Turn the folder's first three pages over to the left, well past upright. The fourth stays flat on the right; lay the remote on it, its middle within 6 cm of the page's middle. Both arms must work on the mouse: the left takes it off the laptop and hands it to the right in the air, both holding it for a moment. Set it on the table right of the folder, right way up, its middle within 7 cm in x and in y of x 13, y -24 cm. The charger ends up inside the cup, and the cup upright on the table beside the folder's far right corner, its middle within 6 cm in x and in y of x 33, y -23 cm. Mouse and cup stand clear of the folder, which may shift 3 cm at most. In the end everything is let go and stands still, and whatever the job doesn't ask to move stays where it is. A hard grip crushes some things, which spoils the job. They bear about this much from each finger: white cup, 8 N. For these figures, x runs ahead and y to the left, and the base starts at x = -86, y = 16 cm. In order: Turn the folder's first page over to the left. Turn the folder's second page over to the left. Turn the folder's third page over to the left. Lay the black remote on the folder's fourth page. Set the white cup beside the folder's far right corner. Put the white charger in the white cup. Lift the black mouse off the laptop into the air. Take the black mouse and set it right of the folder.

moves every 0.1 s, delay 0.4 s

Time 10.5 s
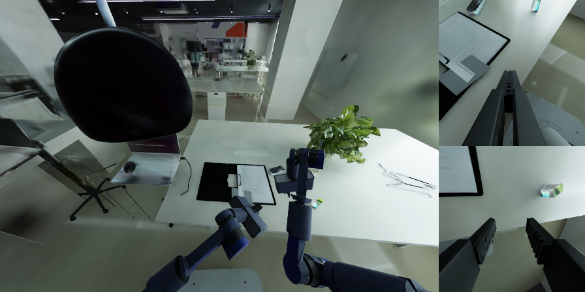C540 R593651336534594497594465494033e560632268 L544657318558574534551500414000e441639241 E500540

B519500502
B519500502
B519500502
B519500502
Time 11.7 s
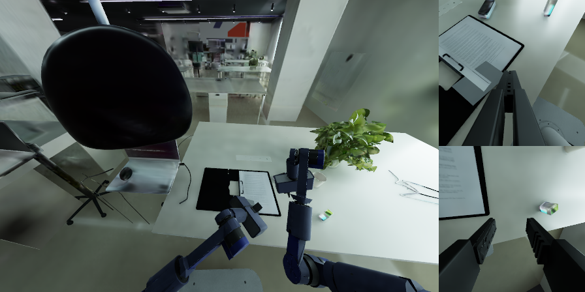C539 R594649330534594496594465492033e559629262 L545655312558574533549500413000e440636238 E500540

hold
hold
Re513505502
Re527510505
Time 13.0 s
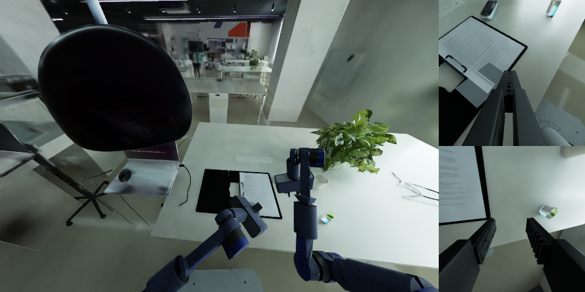C539 R595649332535594497594465493033e573633266 L546655314558574534551500414000e443637238 E500540

hold
hold
hold
R499507504 L504506503500501500500
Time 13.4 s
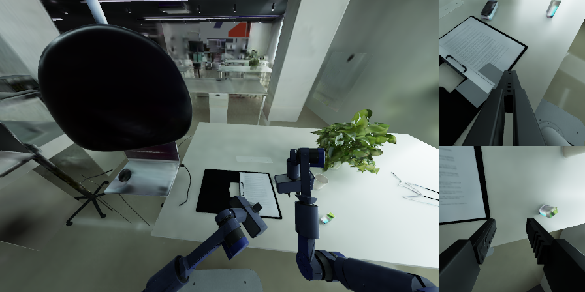C539 R595649332535594497594465493033e575634267 L546655314558574534551500414000e443637238 E500540

R499514507 L507512507500503500500
R499529513500501501500e481498492 L514523516500507500500e493494527
R499541519e478498492 L521533522500510500500e494489537
R497547520500501500500 L523537528501511500500
R498548520 L524538528500511499500
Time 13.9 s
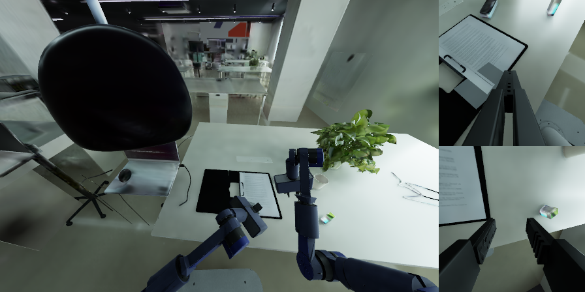C539 R595651334535594497593465493033e574634266 L548658315558575533549500413000e442636242 E500540

R499541512 L519533522500509500500
R500533505500501501500 L515527516500506500500e509479525
R500522502 L509518509e502487517
R500513500 L502510505
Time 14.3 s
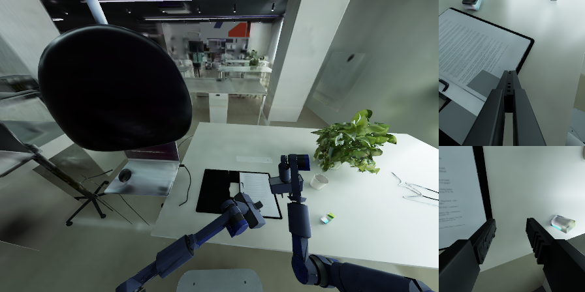C539 R595670343535594497593465492033e570634264 L556676326562575523534500406000e442631253 E500540

R500506500 L500504500
hold
hold
hold
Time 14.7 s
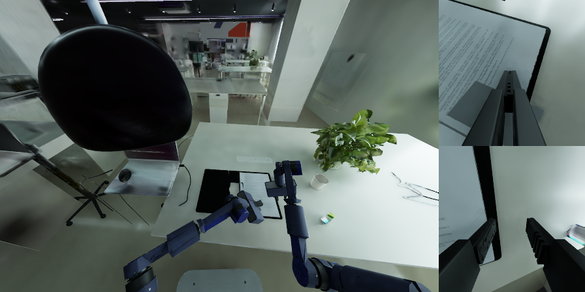C539 R594680344534594496594466491033e570634263 L559684330564575520530500405000e444625261 E500540

R502503501 L500500499500502500500
R503506502500499500500 L501499497500503500500
R501510501 L500501498
R499513500 L499505499
R497509500 L498506499e493500506
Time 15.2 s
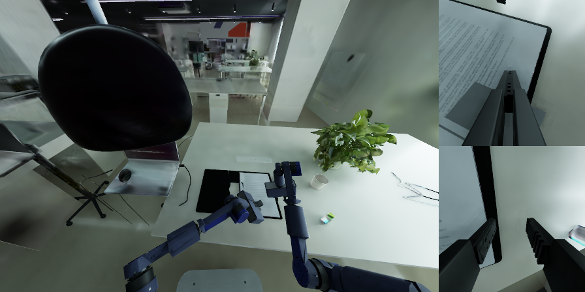C539 R594681344534594496594466491033e570635262 L559684330564575519528500404000e444625261 E500540

R496503501 L498505499e491500507
R496501501 L498503500
R496501500 L499501500
R497500500
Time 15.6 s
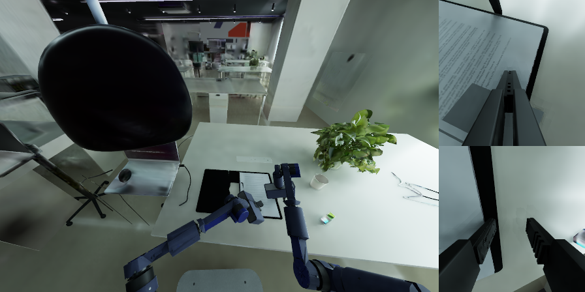C539 R594685344534594497594466492033e571635262 L561685328564574517527499404000e444625261 E500540

R499499500
R499498500 Le494498507
R499498500 Le494498508
R499497500 L498501501
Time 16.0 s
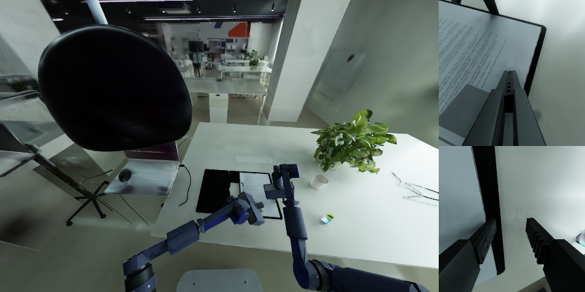C539 R594686344534594496594466491033e571635262 L560685328565574518527500404000e443624263 E500540

R499496501
R498494501
R497492500
R497490500500500504500
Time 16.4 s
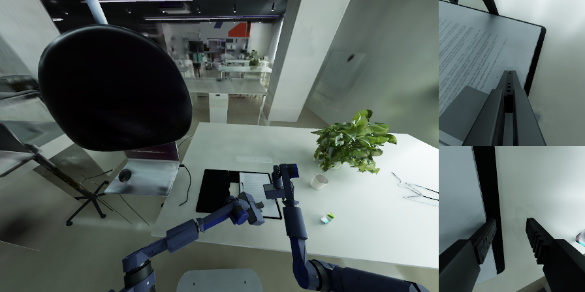C539 R593685344534594496594466491033e570635262 L560685329565574518527500404000e442624264 E500540

R497490501501500508500 Le495497508
R498494500502500516500 Le495497508
R498497500503500523500
R498500500503501527500
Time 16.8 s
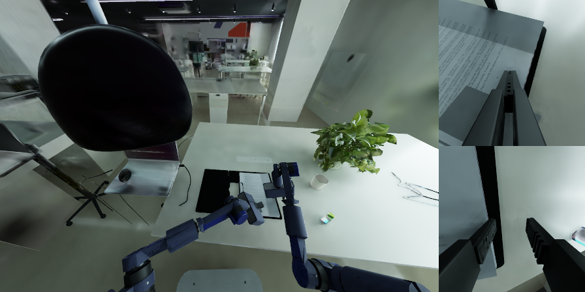C539 R592682344532595496594468492033e570634263 L560685329565574518527500404000e441624265 E500540

R499502500503500529500
R499504500503500530500
R498505500503501530500
R494502501503501531500 Le496497507
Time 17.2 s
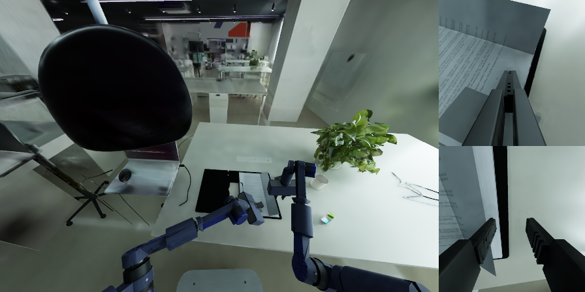C539 R591680345501600500600499491033e571634265 L560685329565574518527500404000e440623266 E500540

R492499501503501532500 Le496497507
R488496502503500533500
R485495502503500533500
R485494503503501525500
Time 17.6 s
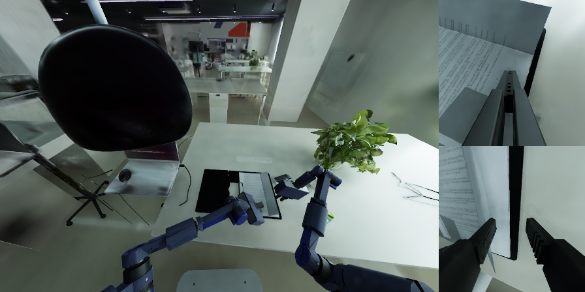C539 R589682344457590503590543492033e577633269 L560685328565574518527499404000e440623267 E500540

R486493502502501518500
R491489501501500510500
R497487501501500504500e505503498
R500489501e507505496 Le496497506
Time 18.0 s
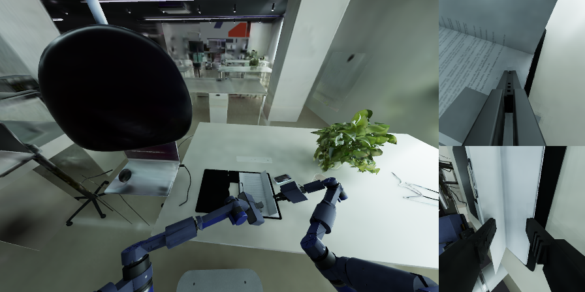C539 R583680345422562506562578493033e582632275 L560685329565574518527500404000e439622268 E500540

R503493499 Le496497507
R502496499
hold
hold
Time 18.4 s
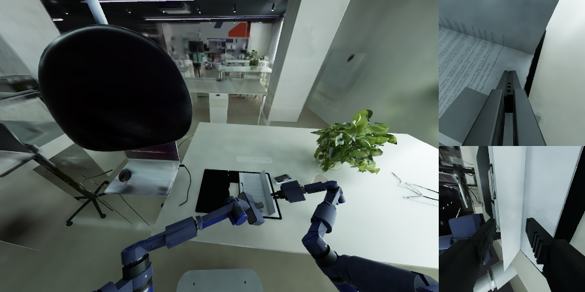C539 R580675346416554507554584495033e584632276 L560685328565574518527500404000e439622268 E500540

hold
R501509500499500490488
R503518500497500481488
R499514500498500487473
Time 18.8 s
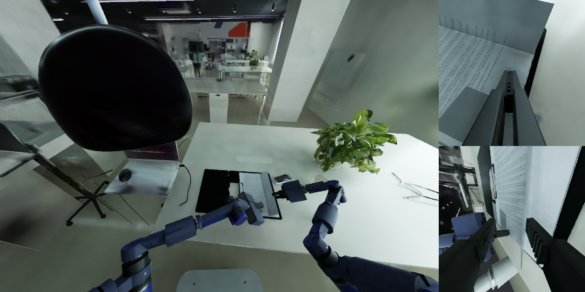C539 R581674345416554507554584495033e584632275 L560685329565574518527500404000e439622269 E500540

R495508500500500497477
R496504500500500499489 L502496501
R498501501500500498500 L504492501
R498496500499500496500 L502487495
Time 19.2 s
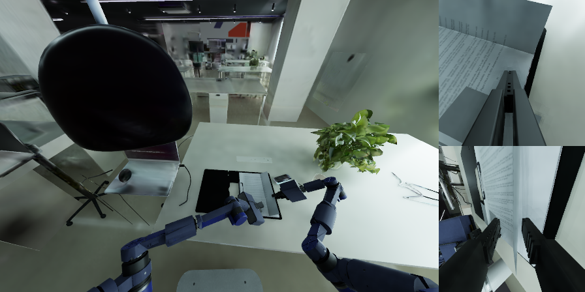C539 R582679346427568506568573493011e582633273 L560685329565574518527500404000e438621270 E500540

R499492500499500495500 L499483488
R496479500499500492500 L494484470e479513497
R493468500499500490500 L491487455e474521489
R483459501498500487500 L489492451
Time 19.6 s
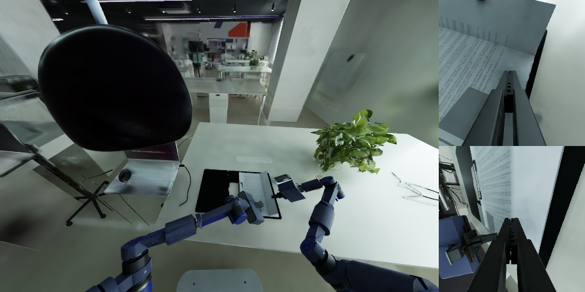C539 R580679346429570506570572494000e580633272 L560683329564575518527499404000e437622270 E500540

R474454502498500484500 L490492452
R462456504499500485500 L493494465
R454461504499500486500 L495497477
R447473505499500486500 L497499490
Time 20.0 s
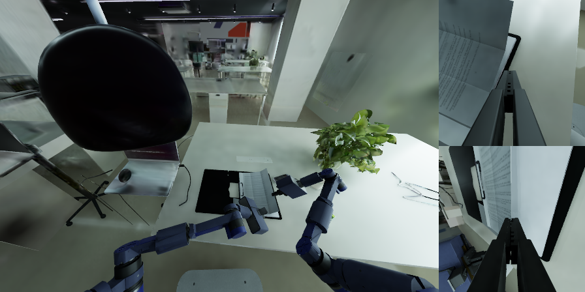C539 R577667346440580504580560493000e574630272 L558675312565574518527500404000e431627267 E500540

R444481506499500486500 L499500497
R444492506499499486500
R445500506498499485500
R452508505498499485500
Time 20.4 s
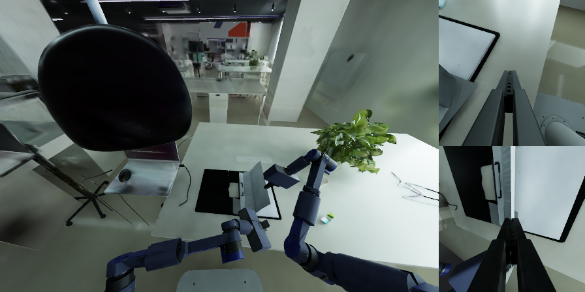C539 R559651347459591503591541491000e562624272 L557673301565574517527500404000e427632262 E500540

R459511504499499486500
R471510502499499489532
R480508501499499492532e503497505
R486499501500500494522e507498508
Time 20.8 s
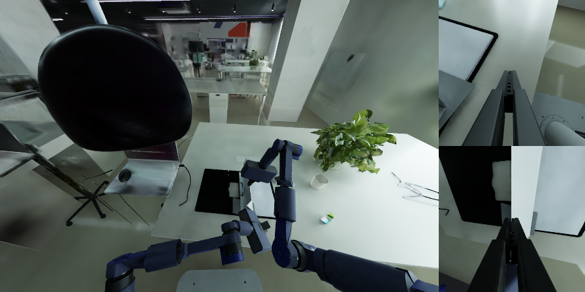C539 R536650349480598501598520491001e551618271 L557673301565574518527500404000e427632262 E500540

R491491502500499494505
R498474501500499497500
R507461500
R538478497e521509509
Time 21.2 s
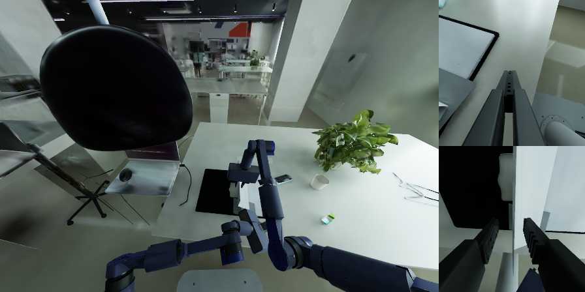C539 R526654349493600500599507491032e548614272 L557673301565574518527500404000e427632262 E500540

R566501494e536526503
R578517493499501497500 L502501507
R576520493499501495500 L503502514
R573529492499501490500 L505503529
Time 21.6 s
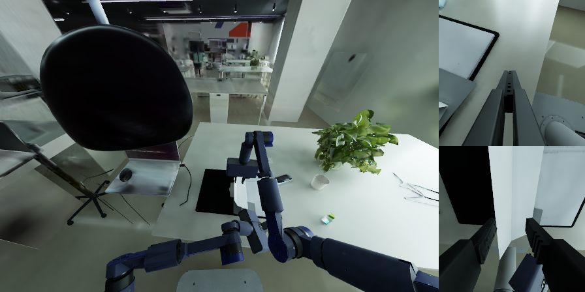C539 R531642349495600500600505493032e552614275 L556673301565574518527500404000e427632262 E500540

R570536492499501486500e527524486 L507505540
R567543493498501482500e523523483 L509503545
R565546493498501481500 L509503546
R552546494498500484500 L508505537
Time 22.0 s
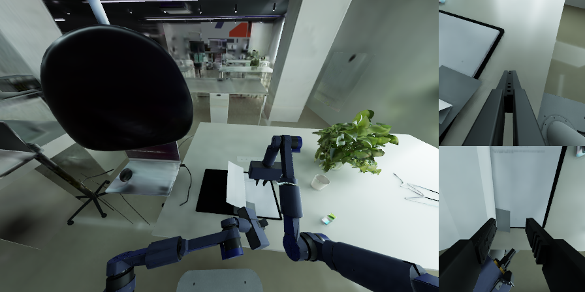C539 R564651347504600499600496491032e567624274 L556676308564575518527500404000e428630265 E500540

R540544495498500488500 L506508527
R520531497499500494500 L504507514
R506519498e499504493 L502505503
R501509500 L501503499
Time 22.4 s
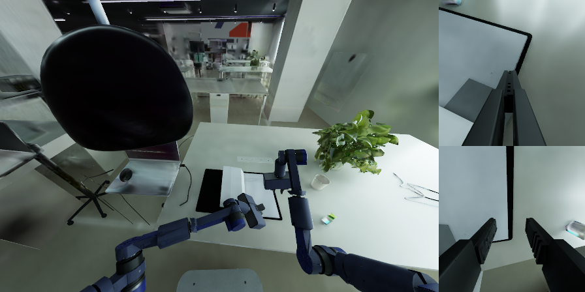C539 R590669345529596497595471491032e577633268 L558679327564575518527500404000e434623271 E500540

R500502500
hold
hold
hold
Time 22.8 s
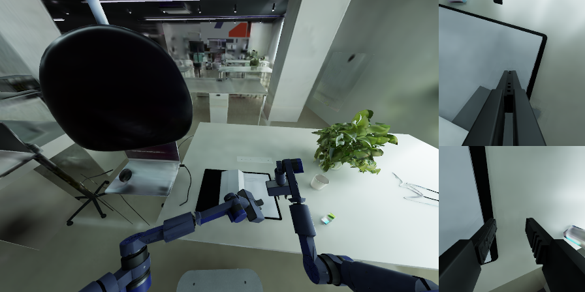C539 R595679344534594497594466491032e581636265 L559680330564575518528500404000e437620272 E500540

hold
hold
hold
hold
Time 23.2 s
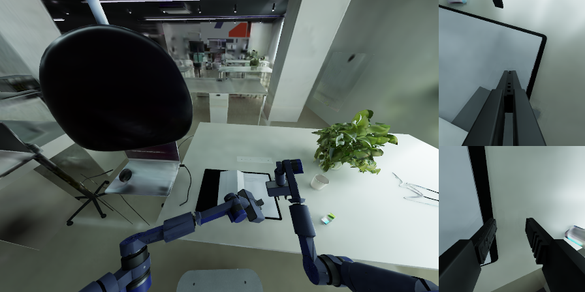C539 R595679344534594496594466491032e581637264 L559680330564575518527500404000e437620272 E500540

hold
hold
R498508500 L498506501
R497516500 L496512501500501500500
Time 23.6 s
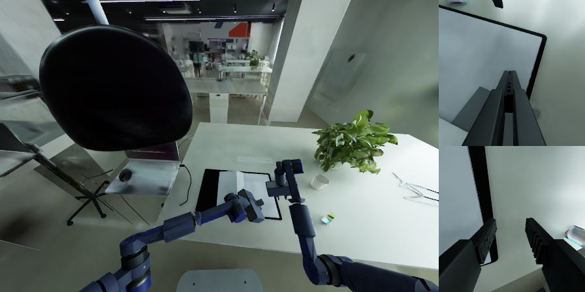C539 R595679344534594496594466491032e581637264 L559680330564575518527500404000e437620272 E500540

R497517500 L496512501
R498515500 L498508500
R497509500 L498506499
R495504500 L498505499
R495501500 L499503500
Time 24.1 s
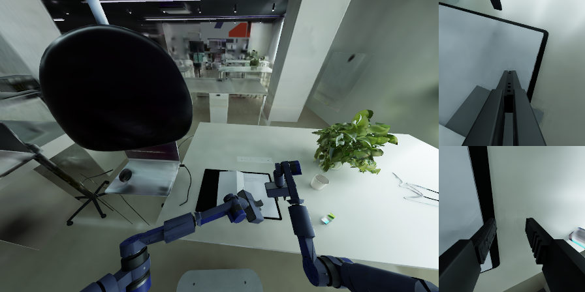C539 R595683344534594497594466491032e580637264 L559684330564575518526500404000e437620272 E500540

R496500500
R498500500
R499499500 Le496498505
Le496497505
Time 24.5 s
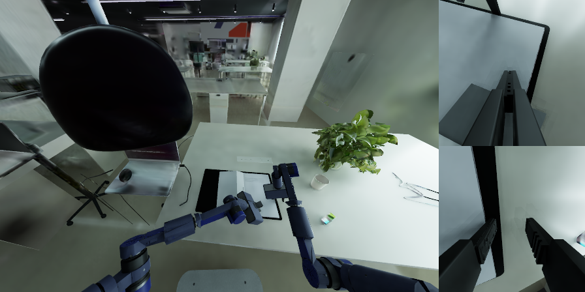C539 R593686344534594496594466491032e580637263 L559685329565574517526500403000e437621271 E500540

R499498500
R499497500
R499496500
R498494501
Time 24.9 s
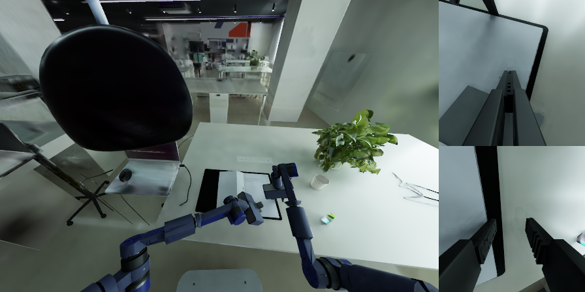C539 R593686344534594496593466491032e579637263 L559685329565574517526500403000e437620272 E500540

R497491501
R497490500500501504500
R497490500501501508500
R497494500502500516500
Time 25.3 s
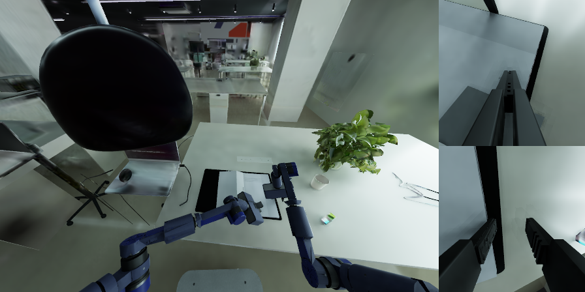C539 R593684344534594496593466491032e579637263 L559685329565574517526500403000e437620272 E500540

R498497500503500523500
R498500500503501528500
R499502500503501530500
R499505500503501530500 Le497497505
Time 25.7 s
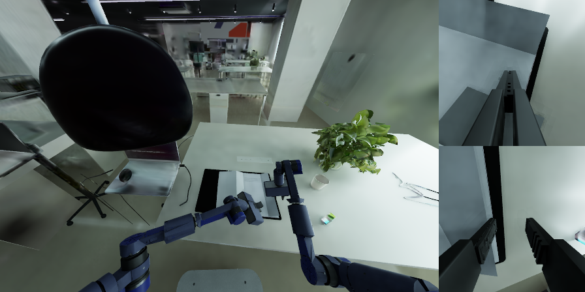C539 R590680345521598498597478491032e579636264 L559685329565574517526500403000e437620272 E500540

R498506500503501529500 Le497497505
R494503500504501531500
R492500501504501532500
R488498501503500532500
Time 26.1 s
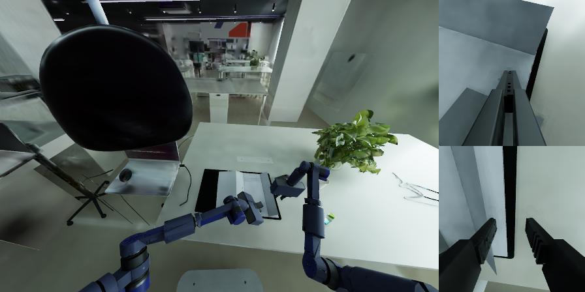C539 R589681345478598501597522491032e581637265 L559685329565574517526499403000e437620272 E500540

R485496502503500532500
R485493503503501526500
R486493502502501519500
R491490501501500510500
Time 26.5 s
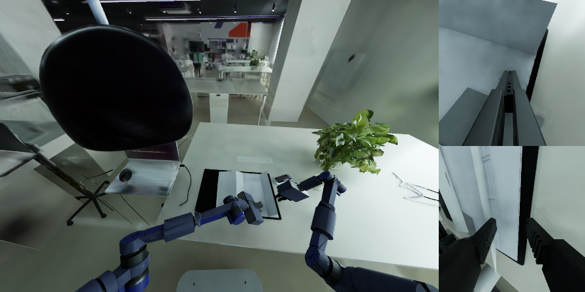C539 R585681345436577505577564492032e585637268 L559685329565574517526500403000e436619273 E500540

R497487500501500504500
R500488500
R502492500
R502496500
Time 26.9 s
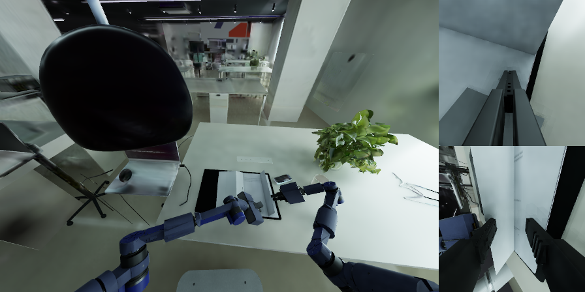C539 R580678345417556507555583493032e587635271 L559685329565574517526500403000e436619273 E500540

hold
hold
hold
R502509500498500490488
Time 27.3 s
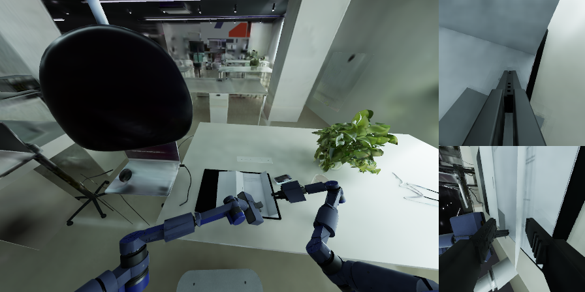C539 R580675345417555508554584494032e587635272 L559685329565574517526500403000e436619273 E500540

R503518500497500480488
R498514500499500487474
R495508500500500497478
R496504500500500499490 L501496500
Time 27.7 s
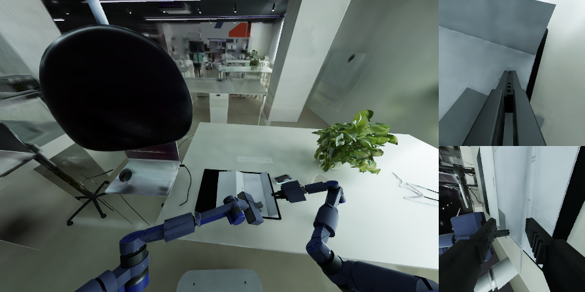C539 R581676346420559508559581493027e586635272 L559685329565574517526500403000e436619273 E500540

R498501500 L503492501
R498497500499500497500 L501487495
R499492500499500495500 L499483488
R496480500499500492500 L494484471
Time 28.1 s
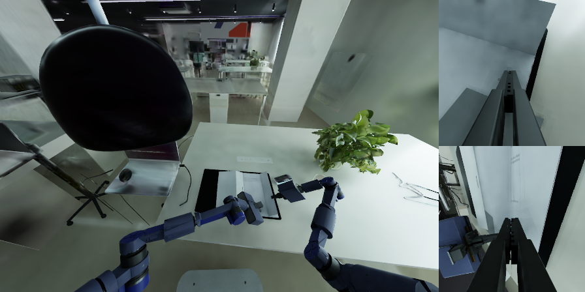C539 R580679346427568507568573493001e584636270 L559685329565574517526499403000e436619274 E500540

R493469500498500489500 L490488456
R483460501498500487500 L489491450
R476455502498500485500 L490491452
R464458504498500485500 L493493466
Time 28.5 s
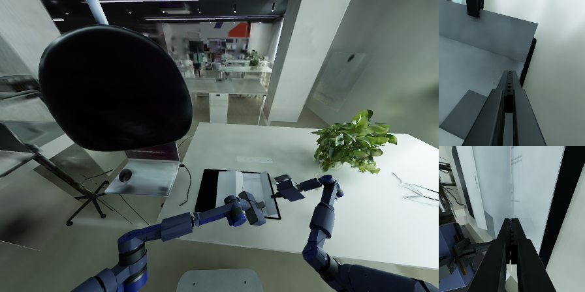C539 R579676346433574507573568493000e581635270 L559678323565574517526499404000e432621273 E500540

R455463505499500486500 L495496478
R449473506499500486500 L497499490
R446482506499500486500 L499500497
R445493506498499485500
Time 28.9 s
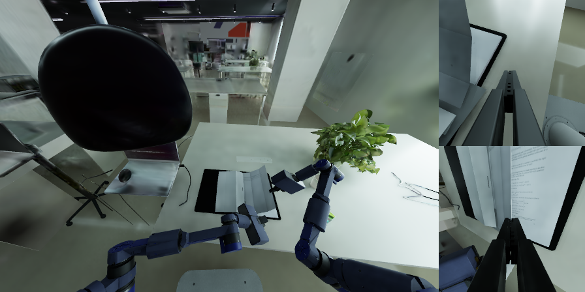C539 R569658347450586504586550491000e572630271 L556674304565574517526500403000e425628268 E500540

R446501506498499484500
R454507505499499485500
R461511505499499486500
R472510503499499489532
